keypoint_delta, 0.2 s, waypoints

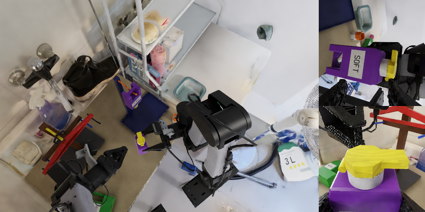R -57 734 169, -94 8 -32, -32 -1 95, 56. L -124 697 126, 56 43 71, 40 -89 22, 44. Camera 987, 0 92 39, 100 0 0

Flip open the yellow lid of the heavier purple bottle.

R504528476494506527516509450 L505516494528502469535496472
